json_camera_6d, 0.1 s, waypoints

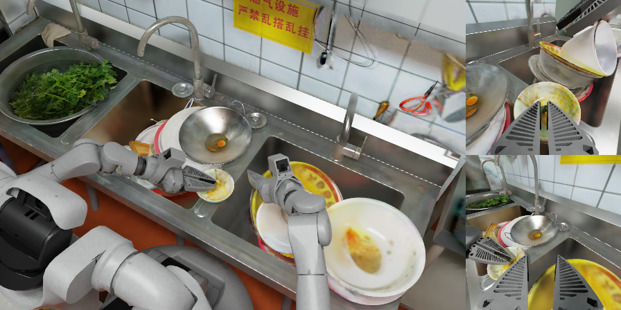R 81 47 1269, -28 -26 93, 94 -26 21, 56. L -67 92 1378, 81 24 53, 16 78 -60, 12. Camera 1418, 1 -61 -79
{"right": {"position": [0.081, 0.047, 1.269], "rotation": [-0.186, -0.932, -0.312, 0.943, -0.259, 0.211], "gripper": 0.056}, "left": {"position": [-0.067, 0.092, 1.378], "rotation": [0.564, -0.576, -0.592, 0.162, 0.780, -0.604], "gripper": 0.012}}

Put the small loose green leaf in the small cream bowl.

{"right": {"position": [0.081, 0.046, 1.269], "rotation": [-0.181, -0.932, -0.313, 0.944, -0.255, 0.212], "gripper": 0.057}, "left": {"position": [-0.067, 0.093, 1.378], "rotation": [0.561, -0.576, -0.594, 0.160, 0.780, -0.605], "gripper": 0.026}}
